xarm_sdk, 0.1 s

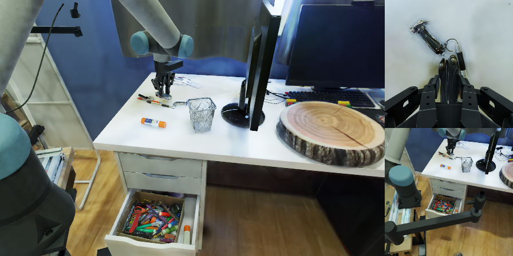R 365 603 59, -1 0 -100, -80 -60 1, 31. Camera 237 -313 490, 23 79 -57, 96 -27 1
arm.set_servo_cartesian([364.5, 603.1, 58.6, 179.4, 0.1, -52.9])
arm.set_gripper_position(308)

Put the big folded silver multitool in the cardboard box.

arm.set_servo_cartesian([365.6, 604.0, 63.0, 179.7, 0.2, -53.0])
arm.set_gripper_position(0)
